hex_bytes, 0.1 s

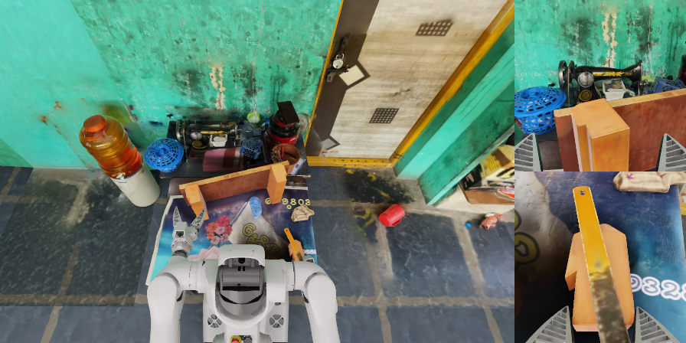R 262 1484 335, -11 81 57, 98 0 19, 62. L -279 1221 511, 0 32 95, 100 2 -1, 118. Camera 1507, 2 86 51, 100 -3 0

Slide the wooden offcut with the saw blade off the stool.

7FD8017F880080080084D800800800800800800038
